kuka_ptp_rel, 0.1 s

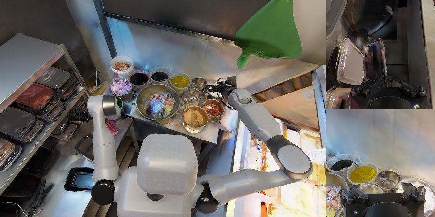R joints -85 -35 52 96 122 -26 0, 654 -308 314, 78 25 -58, 29 -96 -1, 88. L joints 120 81 -22 -92 3 -27 76, 411 599 165, -16 98 -15, -3 15 99, 7. Camera -89 -17 1141, 54 1 -84, 6 -100 2

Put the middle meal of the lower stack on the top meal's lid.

L: GRIP(0.0)
